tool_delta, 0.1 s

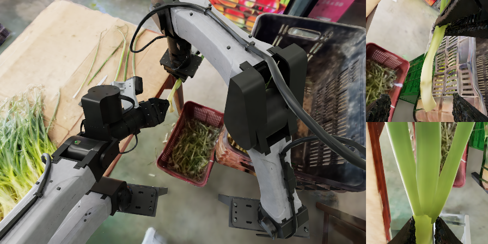R -28 468 326, -2 100 5, 89 4 -46, 18. L -95 454 222, 49 58 65, 82 -56 -11, 57. Camera 615, -5 94 35, 100 5 0

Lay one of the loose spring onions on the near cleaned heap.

R500500502500500500487 L501500503505500504498
